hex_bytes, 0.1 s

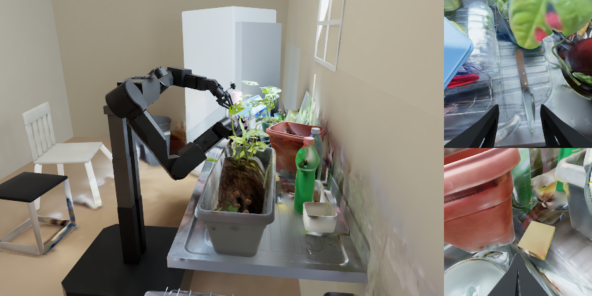R 136 487 1366, 75 39 -53, -63 18 -75, 0. L 54 436 1889, 65 75 -13, -18 -1 -98, 48. Camera 608, 0 34 94, 100 0 0

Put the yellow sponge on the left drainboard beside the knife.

78082E85C7D87297BEFF0800800800800800800848
